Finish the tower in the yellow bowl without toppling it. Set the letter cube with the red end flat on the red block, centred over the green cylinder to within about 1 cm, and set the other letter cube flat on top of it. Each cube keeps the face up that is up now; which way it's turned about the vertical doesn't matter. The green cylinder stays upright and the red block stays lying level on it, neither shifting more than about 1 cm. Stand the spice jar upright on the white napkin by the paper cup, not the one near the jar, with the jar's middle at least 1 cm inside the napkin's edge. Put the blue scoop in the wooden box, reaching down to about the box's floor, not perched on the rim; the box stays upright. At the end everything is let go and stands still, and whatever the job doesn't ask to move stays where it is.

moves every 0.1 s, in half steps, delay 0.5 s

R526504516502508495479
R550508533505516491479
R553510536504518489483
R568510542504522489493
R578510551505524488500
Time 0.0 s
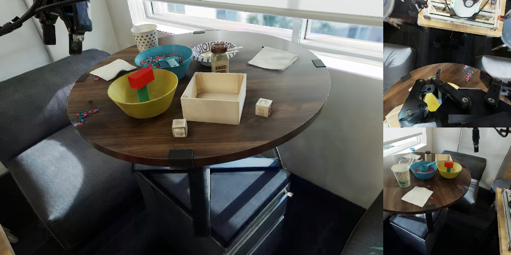C538 R436545371475594477422495563087e363451313

R588510557505528488500
R573508549505524491500
R575508552505524491500
R579510557506526490500
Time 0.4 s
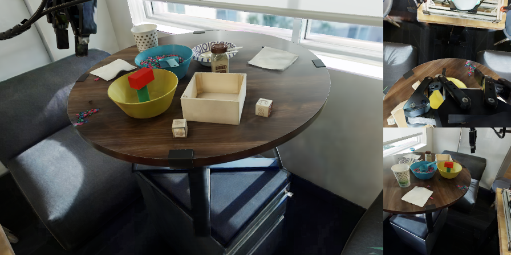C538 R442547375480596481427498568068e366452315

R586510562508530489500
R572508551507526492500
R575508552507526492500
R581508556508526489500
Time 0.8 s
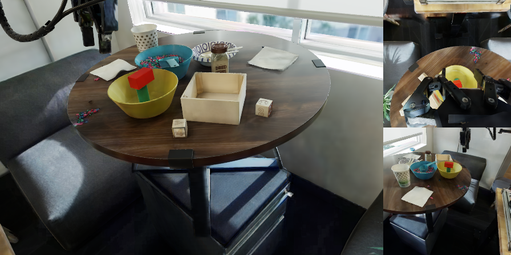C538 R453549381485598485434502575069e371453320

R588508561509528487500
R573508553506524490500
R575510552506524490500
R581510556508526489500
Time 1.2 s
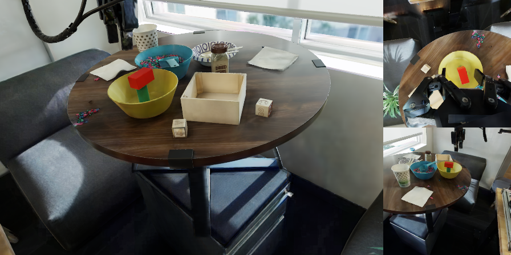C538 R461550387488599488443503582069e376454324

R590510561509528487500
R574508551506524490500
R577508551506524490500
R581508556508526489500
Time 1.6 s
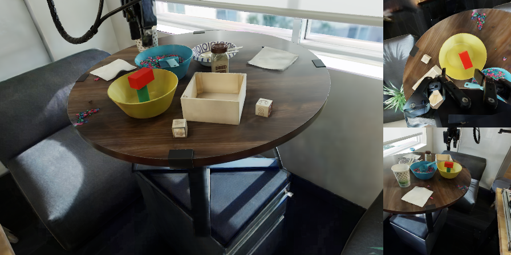C538 R473552395495600493453504588069e382456330

R591510562507528488500
R577508551506524490500
R579510552506524490500
R586510556507524488500
